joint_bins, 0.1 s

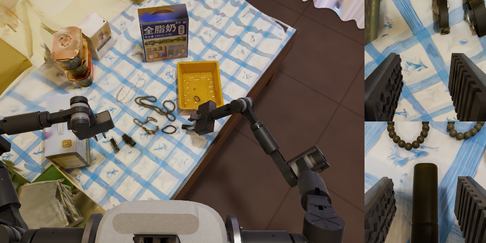R joints -51 74 50 -70 67 71 -57, 568 -80 56, 7 64 -77, 99 -12 0, 36. L joints 3 57 -1 -111 -88 90 -102, 438 295 201, -1 0 -100, 41 -91 0, 29. Camera -31 -48 1345, 43 1 -90, 1 -100 0

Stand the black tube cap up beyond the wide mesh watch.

127 128 128 131 128 127 126 117 128 128 128 128 128 128 128 95
